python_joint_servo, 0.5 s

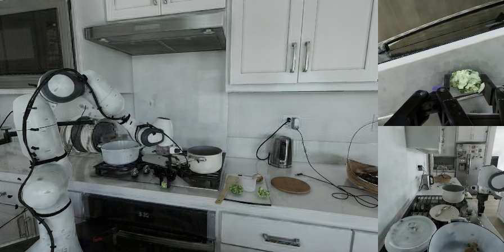R joints -12 -6 18 -141 3 136 -24, 464 47 15, -1 0 -100, -44 90 1, 41. Camera 52 -815 476, 54 83 -16, 84 -55 -1
arm.servo_j([-0.210, -0.098, 0.306, -2.465, 0.047, 2.370, -0.413])
arm.gripper.move(0.041)

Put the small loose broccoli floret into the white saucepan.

arm.servo_j([-0.211, -0.107, 0.305, -2.473, 0.048, 2.371, -0.418])
